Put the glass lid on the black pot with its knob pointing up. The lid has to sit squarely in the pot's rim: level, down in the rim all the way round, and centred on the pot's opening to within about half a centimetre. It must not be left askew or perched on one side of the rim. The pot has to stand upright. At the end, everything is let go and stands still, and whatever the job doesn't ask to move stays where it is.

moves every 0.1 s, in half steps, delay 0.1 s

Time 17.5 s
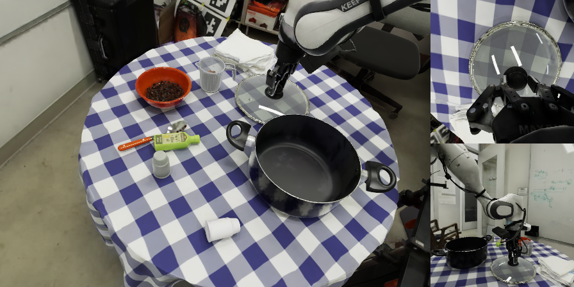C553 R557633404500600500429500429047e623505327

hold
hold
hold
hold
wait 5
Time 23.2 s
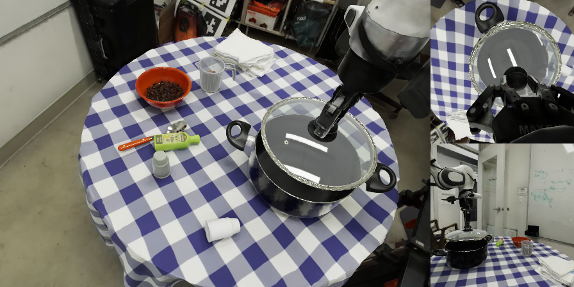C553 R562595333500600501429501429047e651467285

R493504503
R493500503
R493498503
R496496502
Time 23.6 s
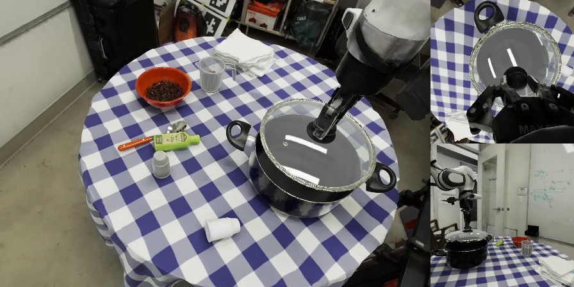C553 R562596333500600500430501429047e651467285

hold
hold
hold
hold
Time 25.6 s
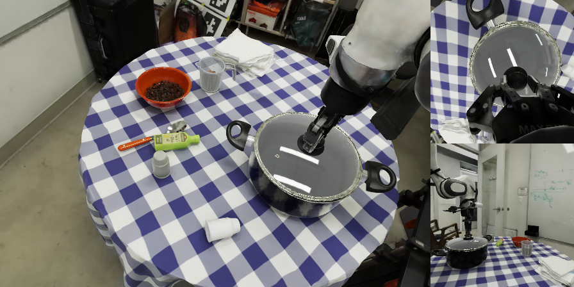C553 R561608333501600500430501429047e643470291

R507502497
R507500497
R508500495
R507500497
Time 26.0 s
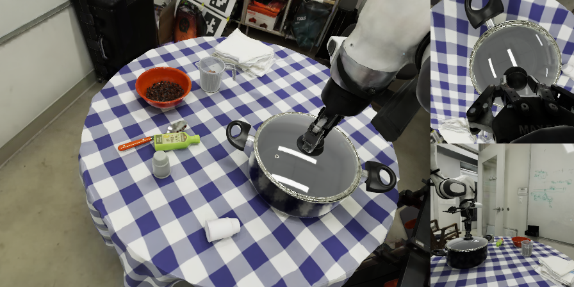C553 R561608333500600500429500429047e644470290

R507500497
R504500498
R504500498
hold
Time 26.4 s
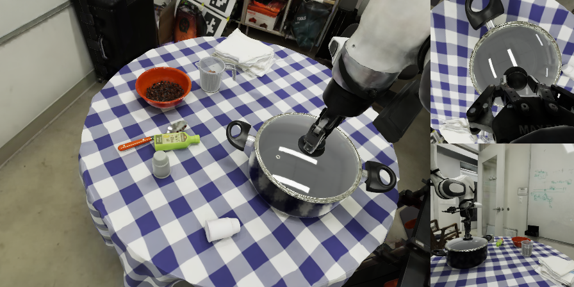C553 R562608333500600500429500429047e644470290

hold
hold
R501500498498500499520
R501500498498500499520
R501500498498500499520
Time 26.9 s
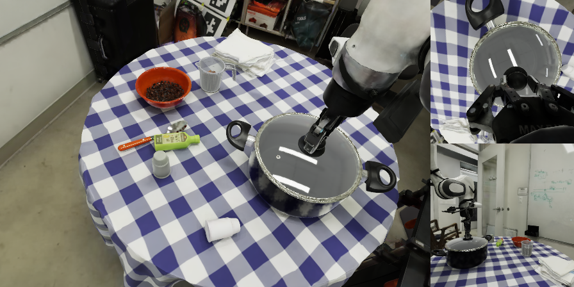C553 R562608333500600501429501429053e644470290

R501500498498500499513
hold
R501504498
R501504498
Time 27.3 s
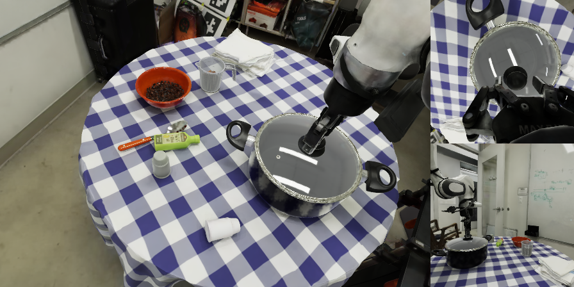C553 R562608333500600501429501429066e644470290

hold
hold
hold
hold
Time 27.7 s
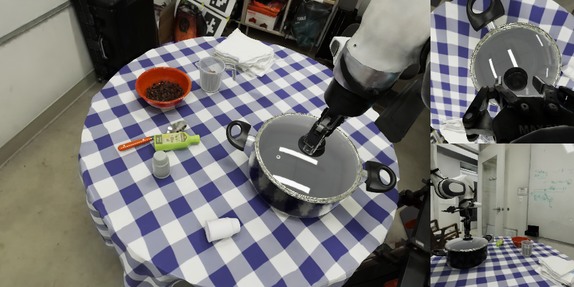C553 R563608333501600500429501429066e644470290

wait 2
R497488501499500502517
R497474501499500502517
R497442501500500500515
R497412501500498500505
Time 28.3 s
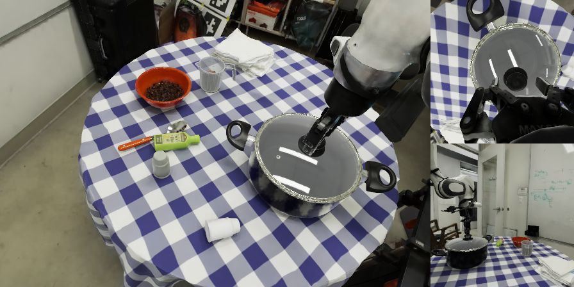C553 R563606333501600500429501430083e646469289

R497392501
R497386498
R499406494
R500428493
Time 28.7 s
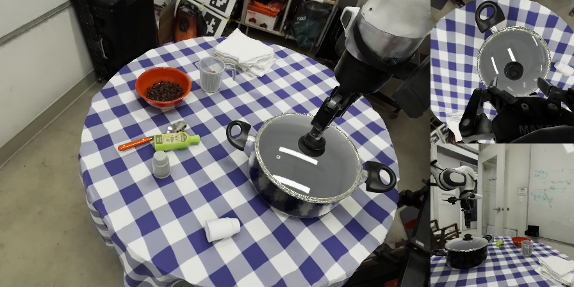C553 R562592334501600500429501430083e651467285

R500458493
R499480494
R496492495
R496496495
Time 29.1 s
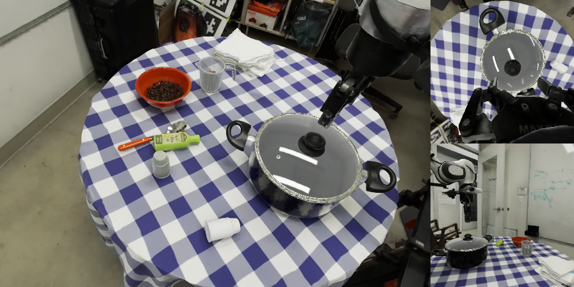C553 R563587334501600501429501429083e655466283

R496496495
R496496495
R495496497
R497496498
R497496501
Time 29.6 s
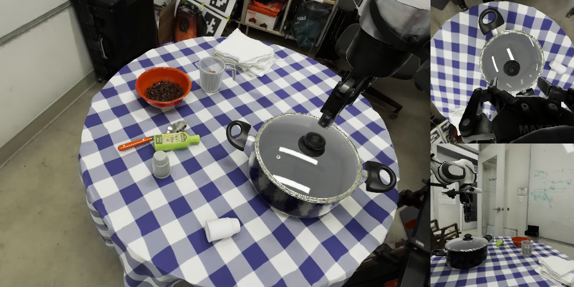C553 R562587333501600500430501429083e655466282

hold
hold
hold
hold
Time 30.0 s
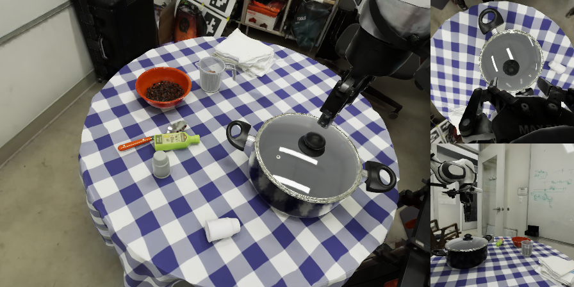C553 R562587333501600500430501429083e655466282

hold
hold
hold
hold
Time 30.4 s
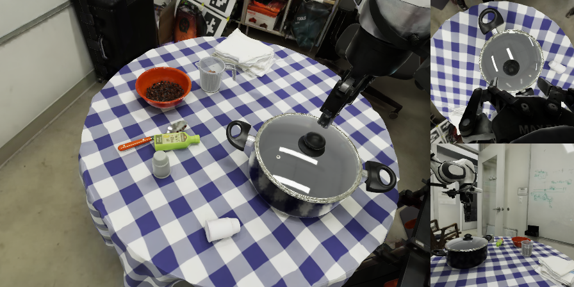C553 R562587333501600500430501429083e655466282

hold
hold
hold
hold
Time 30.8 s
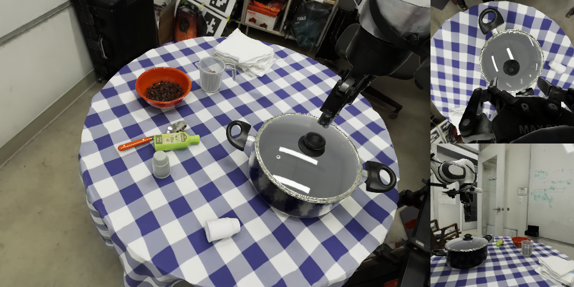C553 R562587333501600500430501429083e655466282

hold
hold
hold
hold
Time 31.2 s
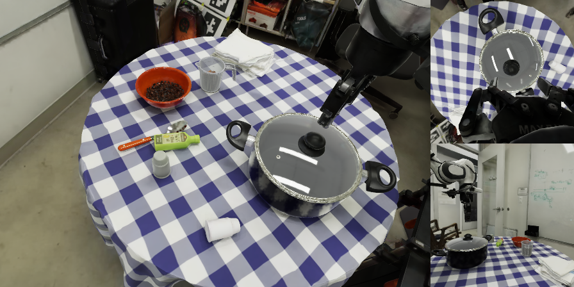C553 R562587333501600500430501429083e655466282

done
